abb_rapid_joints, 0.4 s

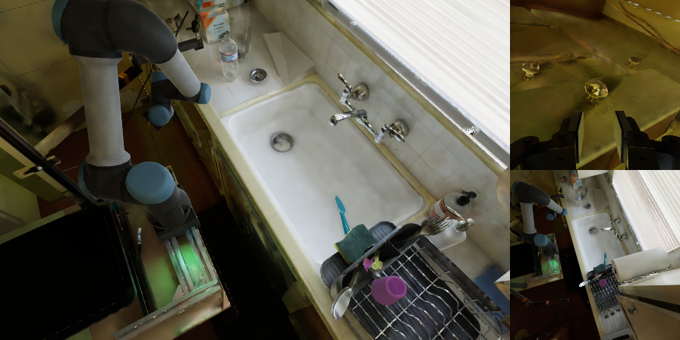R joints -131 -54 121 -24 73 45, 175 520 105, 24 72 -65, -30 69 66, 24. Camera 80 -459 1121, 24 42 -87, 87 -49 0
MoveAbsJ [-130.6,-53.8,120.8,-24.0,73.3,44.9], vmax, fine, tool0;
g_MoveTo 24.5;

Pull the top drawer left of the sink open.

MoveAbsJ [-133.5,-60.0,117.1,3.1,91.1,36.2], vmax, fine, tool0;
g_MoveTo 1.2;
